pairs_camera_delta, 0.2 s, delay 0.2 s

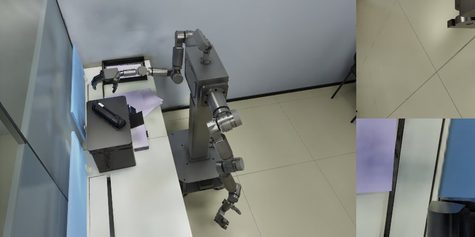R -537 -231 2120, -26 74 62, 95 32 2, 114, tips -59 -32 151, -97 -161 147, -74 -183 144, -5 -90 64. L 378 694 1955, 91 40 9, -40 84 38, 123, tips -62 49 146, -92 187 128, -70 213 122, -11 105 32. Base. Camera 1636, 0 -65 -76

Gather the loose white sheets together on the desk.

R: position x=+38 y=+54 z=+69 rotation rx=+1.8 ry=+12.4 rz=-12.7 grip=+1 thumb thumb_x=+0 thumb_y=+0 thumb_z=+0 index index_x=+1 index_y=+1 index_z=+0 middle middle_x=+0 middle_y=+0 middle_z=+0 ring ring_x=+0 ring_y=+0 ring_z=-1 | L: position x=+0 y=+0 z=+0 grip=+1 thumb thumb_x=+0 thumb_y=+1 thumb_z=+0 index index_x=+0 index_y=+0 index_z=+0 middle middle_x=+0 middle_y=+0 middle_z=+0 ring ring_x=+0 ring_y=+0 ring_z=+0 | base forward=+0 left=+0 turn_left=+0.0
